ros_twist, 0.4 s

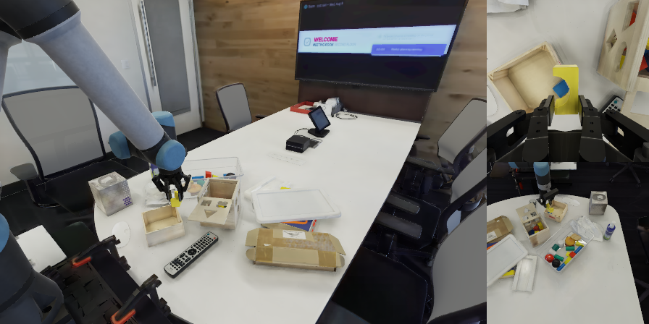R 462 145 156, 0 -1 -100, 61 -79 1, 29. Camera 65 -487 651, 70 55 -46, 62 -79 -1

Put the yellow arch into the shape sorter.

twist: {linear: {x: 0.226, y: -0.106, z: 0.049}, angular: {x: 0.02, y: 0.00, z: -0.21}}
gripper: {position: 0.000}
